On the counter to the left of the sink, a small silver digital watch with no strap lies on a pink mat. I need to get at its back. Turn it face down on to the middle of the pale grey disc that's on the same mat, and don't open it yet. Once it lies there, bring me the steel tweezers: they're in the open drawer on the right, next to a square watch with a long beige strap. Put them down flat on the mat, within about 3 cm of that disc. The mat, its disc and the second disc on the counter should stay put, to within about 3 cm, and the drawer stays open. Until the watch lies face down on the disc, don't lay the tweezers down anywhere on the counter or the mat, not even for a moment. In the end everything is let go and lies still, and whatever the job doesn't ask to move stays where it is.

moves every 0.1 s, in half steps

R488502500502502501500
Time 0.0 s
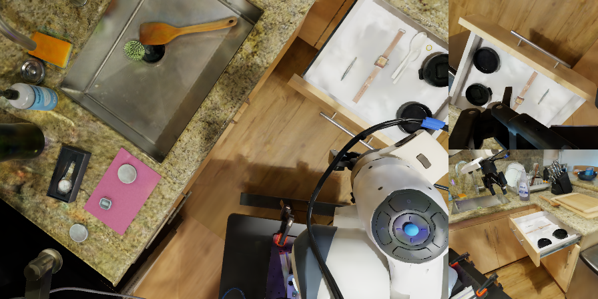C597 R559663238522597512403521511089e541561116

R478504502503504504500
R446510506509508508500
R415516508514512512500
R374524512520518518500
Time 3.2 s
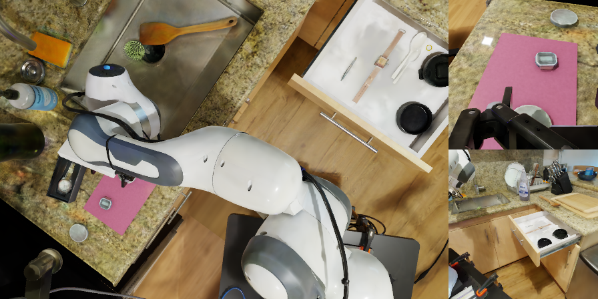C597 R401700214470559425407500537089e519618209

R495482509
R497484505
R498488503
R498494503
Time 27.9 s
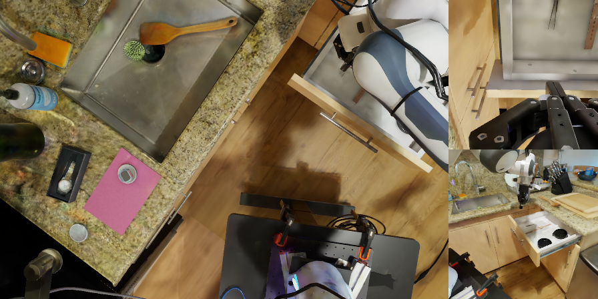C597 R558704290489598481583499444008e594602192

R544598548514506499516
R550616553515508497507
R552622559516508495516
R548622561517510494508
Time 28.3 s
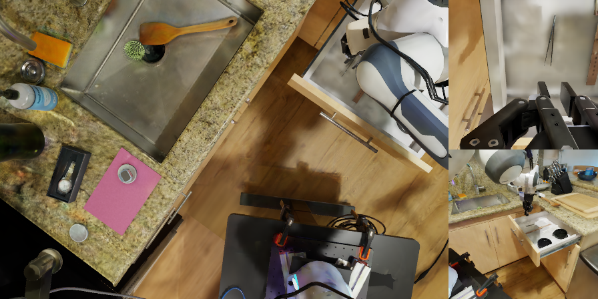C597 R567720296491599489581501442025e596609195

R535610552514508496509
R522598542511508497500
R510578531506506497500e486548529
R502562524504504497500e484538525
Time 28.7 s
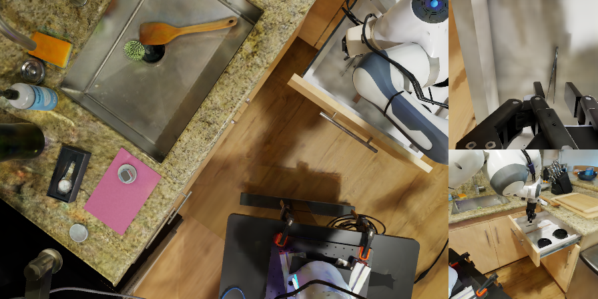C597 R571735300491599494580503440030e597617198

R500544521
R497532517
R500524516
R502520513
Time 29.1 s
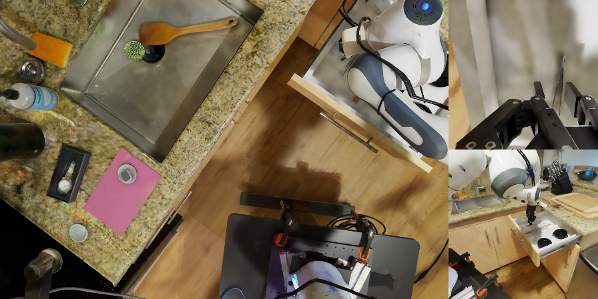C597 R570740301492600494580503440030e596620200

R503518511
R501516510
R501512510
R501510510
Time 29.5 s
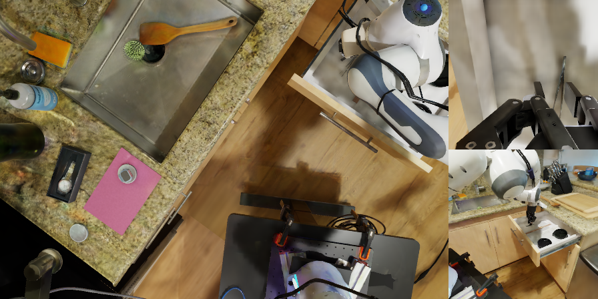C597 R570741301492599494580503440030e596621200

R501508510
R501508510
R500506509
R499506506
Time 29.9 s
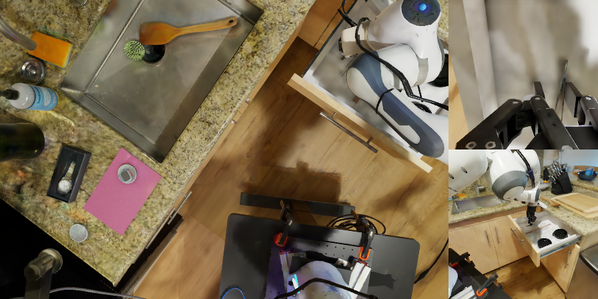C597 R570742302492600495580503440030e595622201

R501502503
hold
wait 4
R502500492498502499500
R506500490499504497500
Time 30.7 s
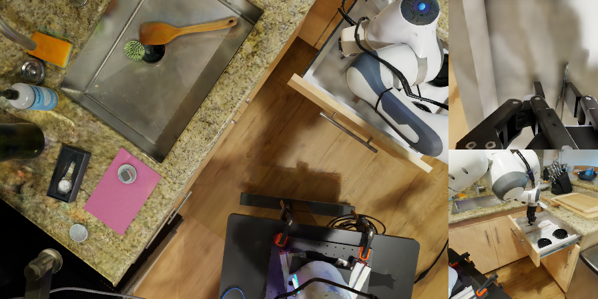C597 R571742303493600495579503439030e595622201

R509500484497506496500
R509498480498506495500
R507500479498506495500
R505498480
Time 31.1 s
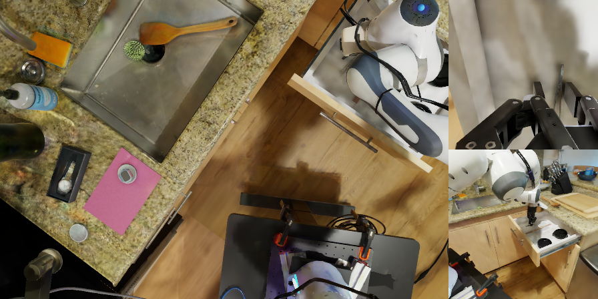C597 R572743303494600495577502436030e595622201

R505500480
R506502478
R506502478
R506502478
R506502478
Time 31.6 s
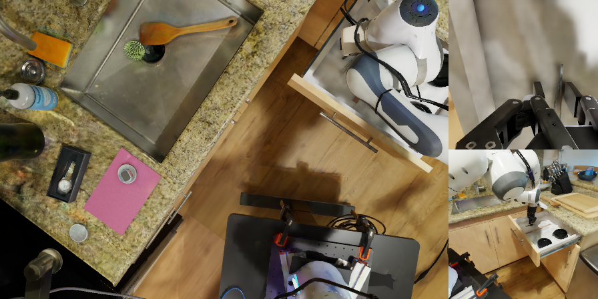C597 R572743303494600495576501435030e595622201

R506502478
R506502478
R504502481
R503502486
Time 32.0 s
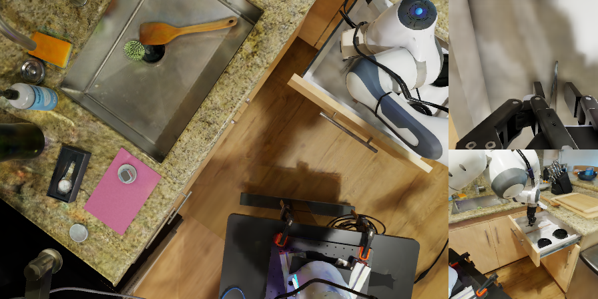C597 R572743301496600495577500436030e595621201

R500502491
R500502496
hold
hold
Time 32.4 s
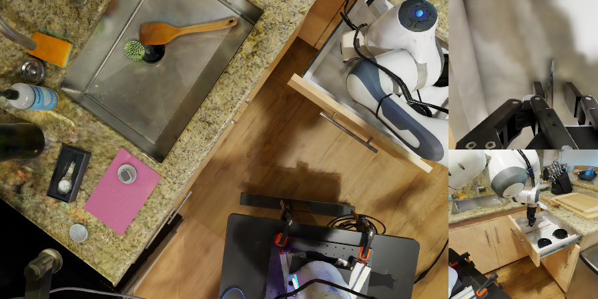C597 R573743300496600495577500436030e595620200

hold
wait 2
R497502501499500502470
R497502501499500502470
R497502501499500502473
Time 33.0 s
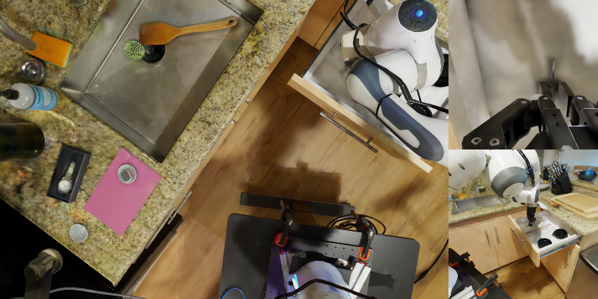C597 R572742300495600495577500436017e595620200

R500502500497500501484
R500498500497500501494
hold
hold
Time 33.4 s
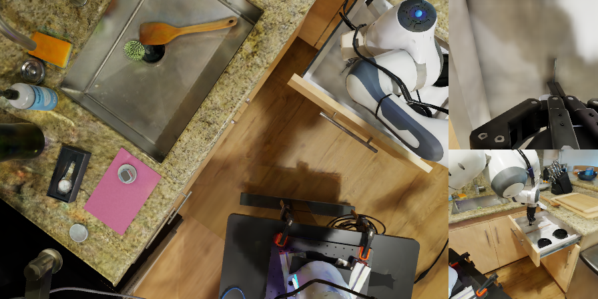C597 R572743300495600495577500436002e595620200

hold
hold
hold
hold
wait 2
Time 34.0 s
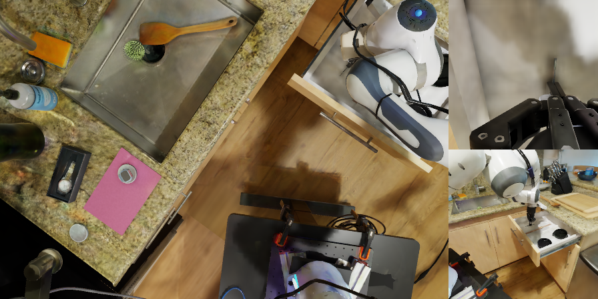C597 R572743299496600494577500436002e595620200

R500498504
R500498504
R499498506
R496498507
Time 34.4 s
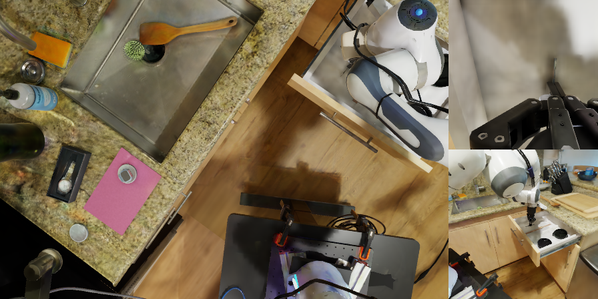C597 R573743299496600493577499436002e595620200

R495498509
R495498509
R495498509
R495498509
R496498507
R497498505
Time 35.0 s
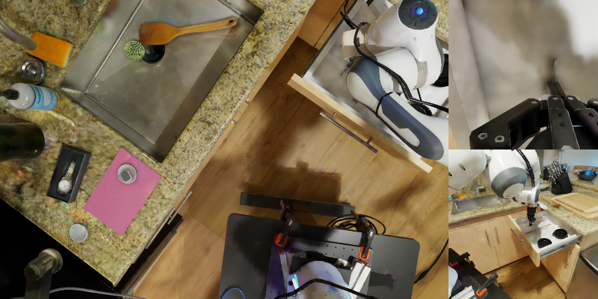C597 R572742300495600493576499436002e595620200

R498498503
hold
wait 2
R499488502
R500476500
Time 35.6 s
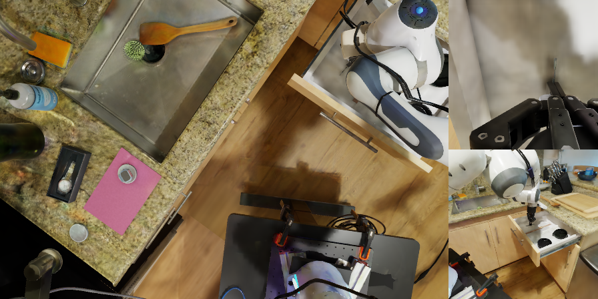C597 R572742300495600494577500436001e595620200

R500444500
R505414496
R510376490
R514348483
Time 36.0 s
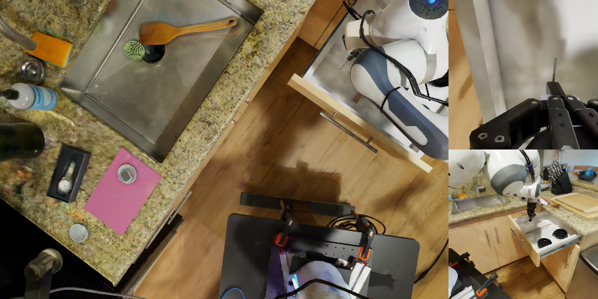C597 R570731303492600495576503435001e595616199

R510334474497500494499
R503332463498498492499
R471350438496498491499e475372442
R443370418495498493499e468372438
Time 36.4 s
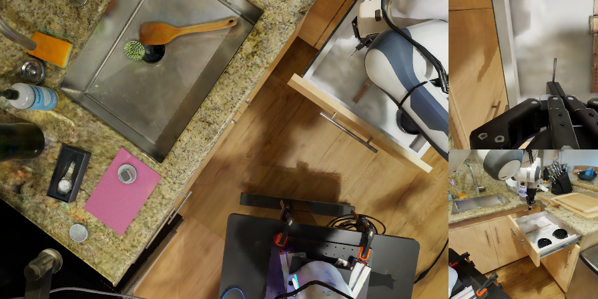C597 R568709304491599497576505435001e595606194

R408416394493500492499
R389452378492502489499
R378482370492504489499
R373500371494506490499
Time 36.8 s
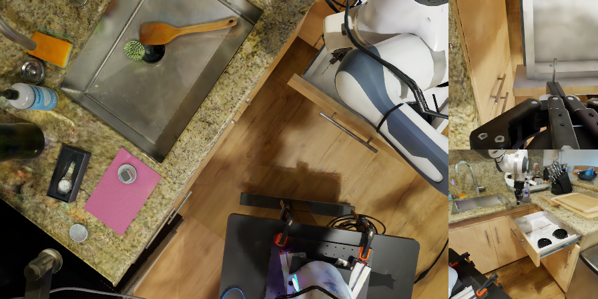C597 R546697291490599493578504438001e589592189

R373504374498508492499
R376506378498510492499
R379504380499510493499
R380504382500510491499e435428464
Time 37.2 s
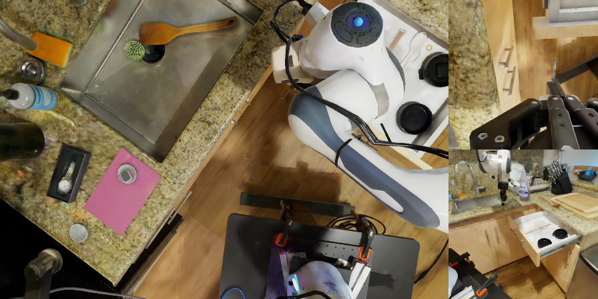C597 R522697276488599490578503437001e584586186

R380504387500510491499e429432467
R378506390501510489499
R379506393501510489499
R377506397501510489499
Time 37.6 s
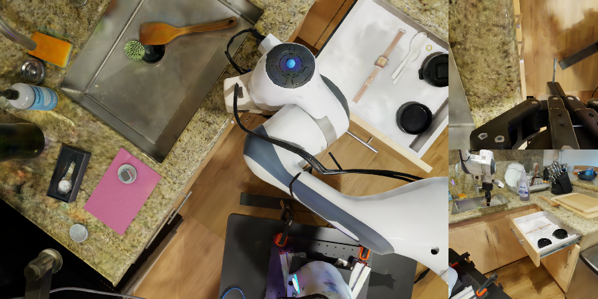C597 R498697261487598488577503436001e576581186

R378506399501510489499
R378508402503510490499
R377508404502510492499
R376508405504510493499
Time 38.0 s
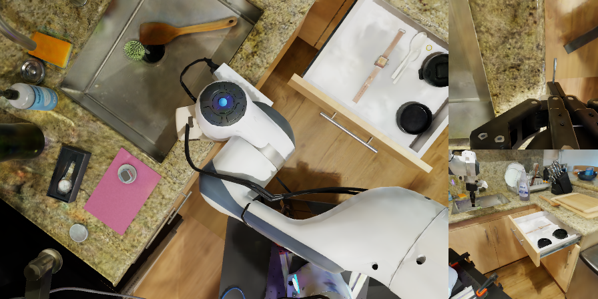C597 R478697248487598486577501436001e568579187

R375508407504510493499
R375508409504510493499
R375510412503510495499
R374510418503510495499
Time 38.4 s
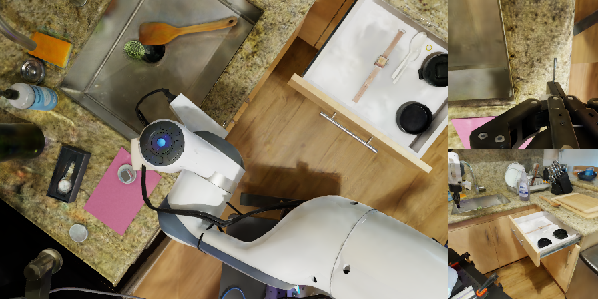C597 R452696230487598485576500435001e555579190

R372508426505510496499e401496502
R367508430505510496499e398504502
R366506432504510497499
R365506434503510499499
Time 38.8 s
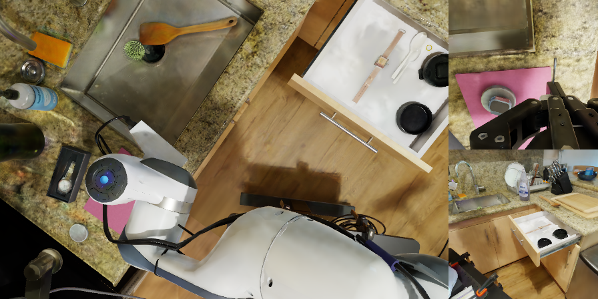C597 R430696217487598485576500435001e541580192

R391524448501510498499
R417544465500510500499
R456558489501510498499
R482560508503508499499
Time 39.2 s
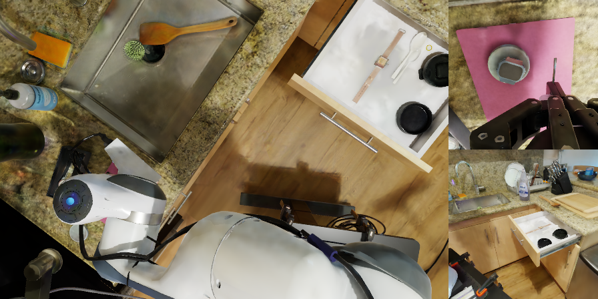C597 R417700208487598484575499434001e531584193

R497546517503508499499
R501530519504506500499
R502518517504506500499
R501510514507506499499
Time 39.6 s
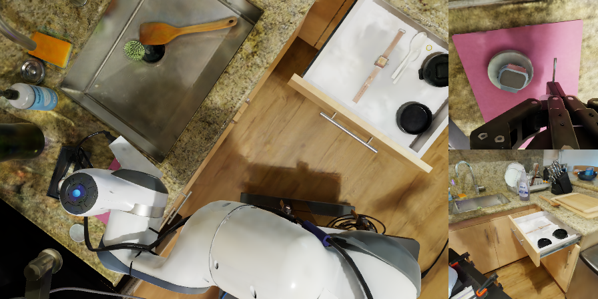C597 R417703209487598483574498433001e529587195

R502510513507506499499
R503510511507504499499
R505510507505504498499
R505508503
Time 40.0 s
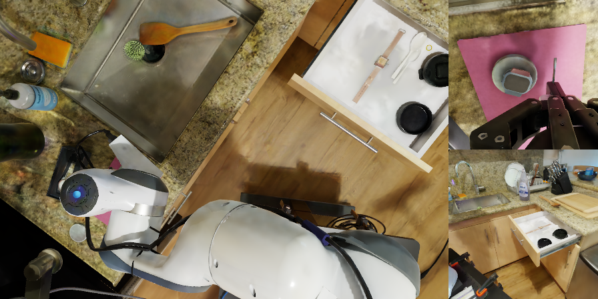C597 R416704211486598485573500432001e529587196

R504506500
R503502499
R504500497
R504500497
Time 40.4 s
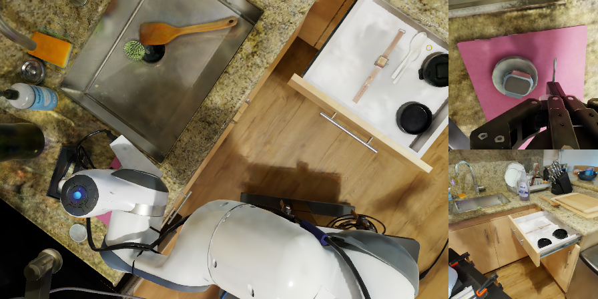C597 R416704211487598486573500431001e529587196

R504500497
R504500500
hold
R503498502
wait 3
R503506502
R503514502
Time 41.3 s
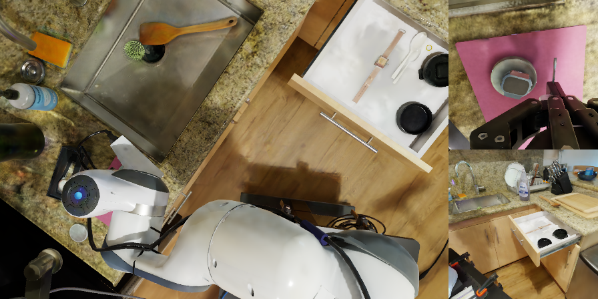C597 R417705210487598486573500431001e529587196

R504520500
R503524499
R499522497
R496520495
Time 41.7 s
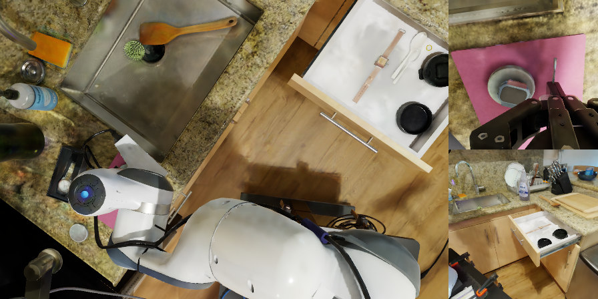C597 R418707211487598486573500431001e529587196

R491516495
R490514494
R490512494499500502514
R490510494499500502512
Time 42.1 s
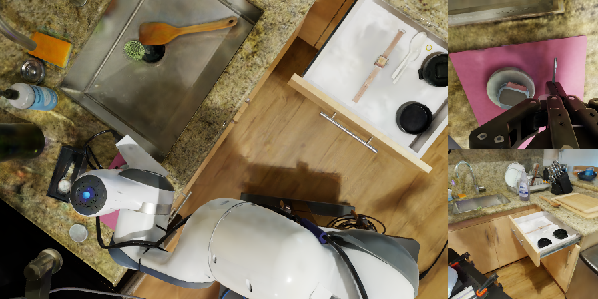C597 R418708211487598487573501431008e529587196

R491510495497500501510
R491508495
R491508495
R490506497
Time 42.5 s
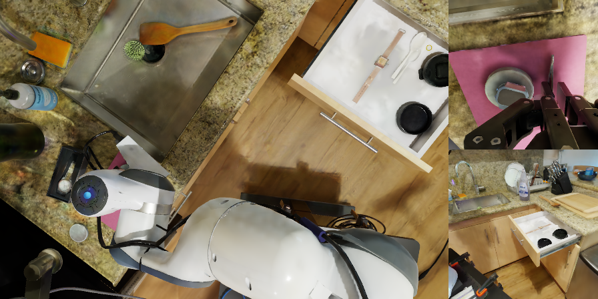C597 R418709210487598486573500431013e529588196

R491504500
R492502502
R493500505
R495498504
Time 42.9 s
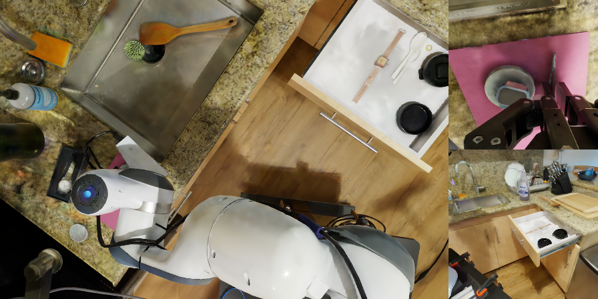C597 R417710210486598486573500431013e528589197

hold
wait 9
R507492504502500501500
R511482509503500504500
R520484518506498515491
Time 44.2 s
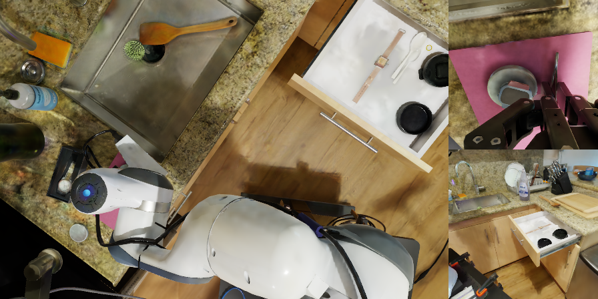C597 R417710211486598486573500431013e528589197

R529486526509498525491
R535490524508496530489
R541494516507496529500
R533492502505496519500
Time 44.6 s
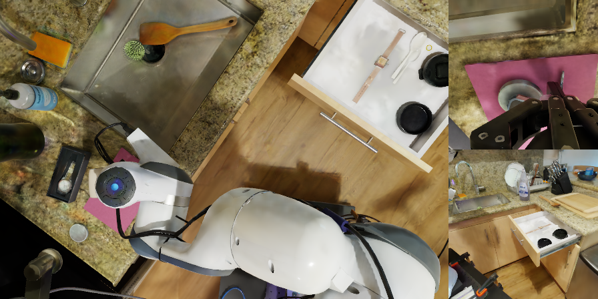C597 R420709216474596489571511430000e535588198

R522488494505496512500
R511486488505494507500
R507484488506494506500
R509484491504496505500
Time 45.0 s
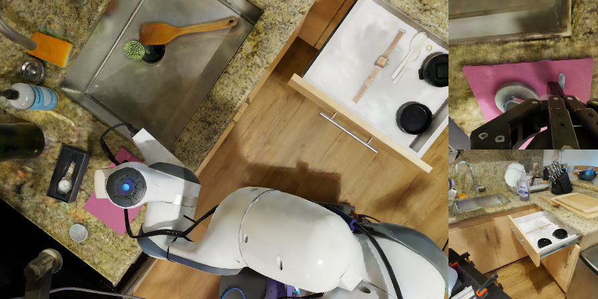C597 R421709216472595489571513431000e537588198

R510486494504496505500
R511488497
R510492499
R507496499
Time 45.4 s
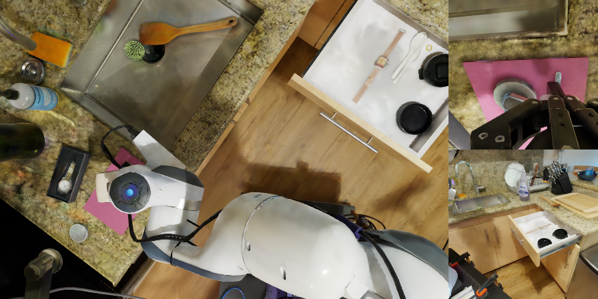C597 R422708215471595491572516432000e538586197

hold
hold
R497500498
R494500499
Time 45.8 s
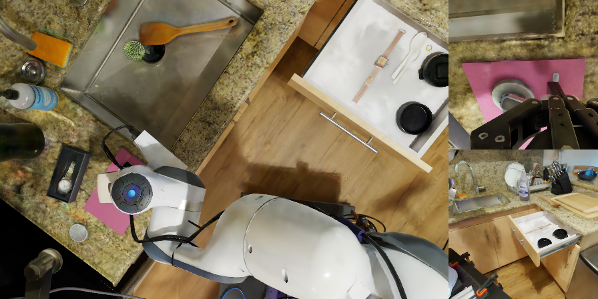C597 R423708215470595491572516433000e538585197

R496500500
R496500500
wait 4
R497492501
R497480501
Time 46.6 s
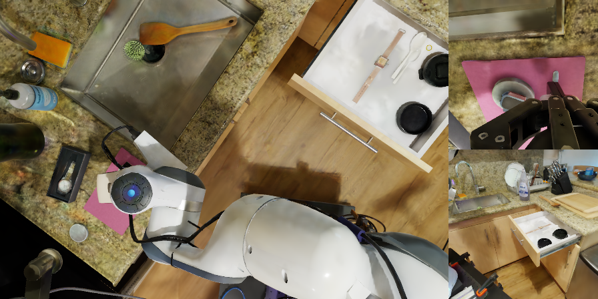C597 R422707215470595490572516432001e538585196

R500452500494500499521
R504430500488500493521
R512416502482498487540
R514410503477498485538
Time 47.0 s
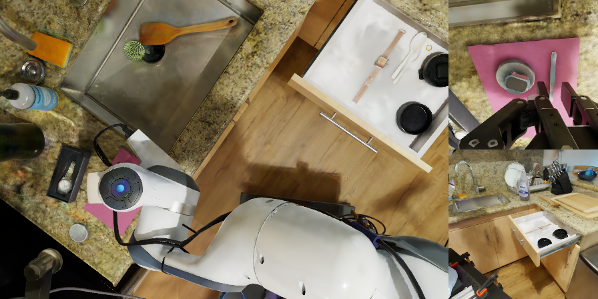C597 R422698214471594483572510431028e542584196

R514426503480498487538
R510446503483498490528
R508472502490498494518
R508488502493498496508
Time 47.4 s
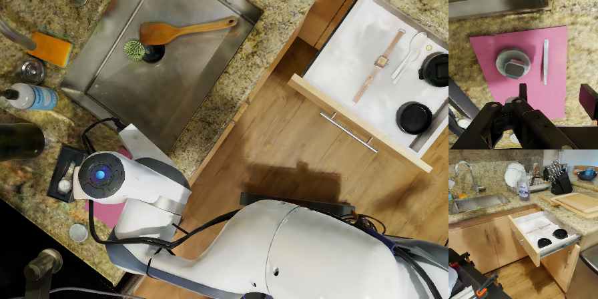C597 R422689214475594477573503431061e544583195

R506498501495500497500
R506500501495500497500
R506500501
R505500503
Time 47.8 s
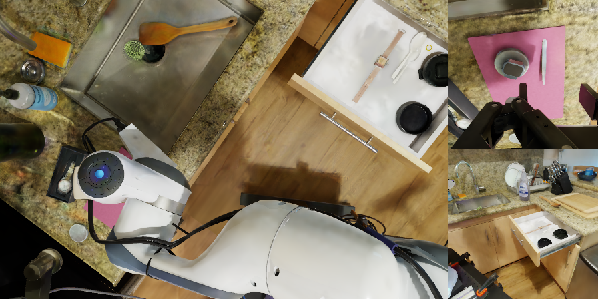C597 R423689214476594476573502431061e544583195

R503498504
R501498503
hold
hold
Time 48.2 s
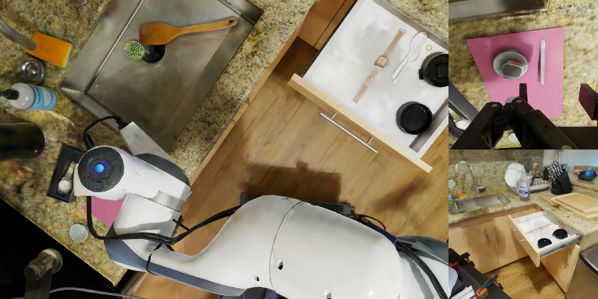C597 R423689214476594475573500431061e545584196

hold
hold
hold
hold
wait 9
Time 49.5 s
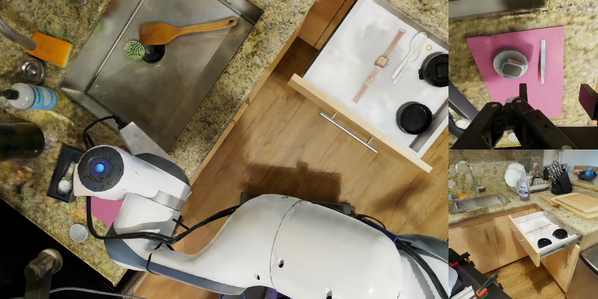C597 R423689214476594475573500431061e545584196

hold
hold
hold
hold
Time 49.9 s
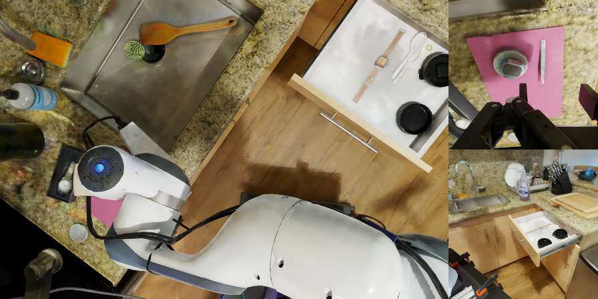C597 R423689214476594475573500431061e545584196

done
